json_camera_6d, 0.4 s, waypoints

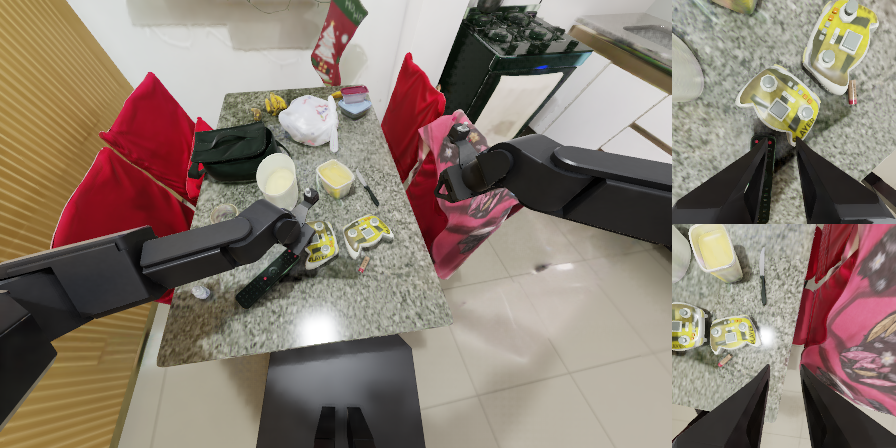R 249 -76 486, -13 13 98, 95 -28 16, 34. L -83 39 547, 23 27 94, 82 47 -33, 32. Base. Camera 594, 0 -52 -86
{"right": {"position": [0.249, -0.076, 0.486], "rotation": [-0.295, -0.951, 0.089, 0.947, -0.279, 0.161], "gripper": 0.034}, "left": {"position": [-0.083, 0.039, 0.547], "rotation": [0.533, -0.838, 0.115, 0.816, 0.472, -0.334], "gripper": 0.032}, "base": [0.000, 0.000, 0.000]}

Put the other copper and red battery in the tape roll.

{"right": {"position": [0.249, -0.076, 0.486], "rotation": [-0.297, -0.951, 0.088, 0.946, -0.281, 0.160], "gripper": 0.036}, "left": {"position": [-0.004, 0.076, 0.535], "rotation": [0.492, -0.870, 0.033, 0.830, 0.458, -0.317], "gripper": 0.033}, "base": [0.000, 0.000, 0.000]}
